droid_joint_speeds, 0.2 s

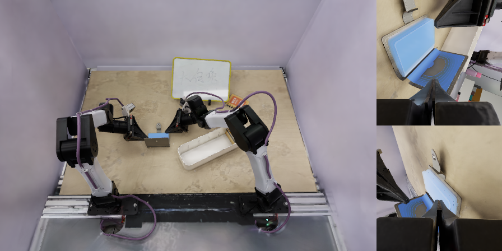R joints 35 129 77 11 -41 59, 337 97 35, 8 86 -51, -5 -50 -86, 0. L joints 8 105 56 -39 62 3, 282 193 73, 13 -87 -47, -1 -48 88, 0. Camera -159 13 957, 49 -1 -87, -1 -100 1

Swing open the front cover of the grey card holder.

[0.00, 0.00, 0.00, -0.01, 0.01, -0.01, 1.00, -0.12, -0.16, 0.03, -0.29, -0.15, 0.70, 1.00]
